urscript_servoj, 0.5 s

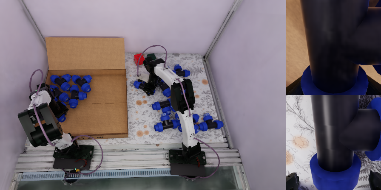R joints 27 134 114 -70 0 -37, 403 -100 48, -1 -1 -100, 90 -44 0, 80. L joints 31 82 45 -55 -1 -26, 175 413 49, -5 -1 -100, 84 -54 -3, 55. Camera -182 3 989, 50 -5 -87, 3 -100 7
servoj([0.4778, 2.3388, 1.9893, -1.2289, 0.0008, -0.6392]) # right
rq_move(35) # right
servoj([0.5386, 1.4370, 0.7908, -0.9607, -0.0213, -0.4536]) # left
rq_move(104) # left

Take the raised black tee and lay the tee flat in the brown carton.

servoj([0.4785, 2.3425, 1.9123, -1.1408, 0.0040, -0.6469]) # right
rq_move(38) # right
servoj([0.5433, 1.4674, 0.7441, -0.8597, -0.0158, -0.4573]) # left
rq_move(145) # left
